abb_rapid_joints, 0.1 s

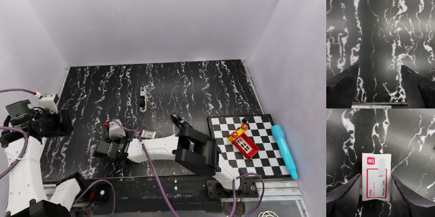R joints 78 123 89 -29 36 50, 180 156 49, 66 24 -71, 33 -94 -1, 40. L joints 26 53 50 -48 16 19, 224 373 177, 66 1 -75, 3 -100 1, 62. Camera -129 -37 835, 55 0 -84, -3 -100 -2
T_ROB_R: MoveAbsJ [78.3,123.1,89.3,-28.8,36.0,50.3], vmax, fine, tool0;
T_ROB_R: g_MoveTo 40.0;
T_ROB_L: MoveAbsJ [26.5,53.4,50.0,-48.4,16.3,18.8], vmax, fine, tool0;
T_ROB_L: g_MoveTo 61.9;

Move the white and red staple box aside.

T_ROB_R: MoveAbsJ [79.0,126.3,89.6,-28.6,36.6,51.1], vmax, fine, tool0;
T_ROB_R: g_MoveTo 34.8;
T_ROB_L: g_MoveTo 62.2;
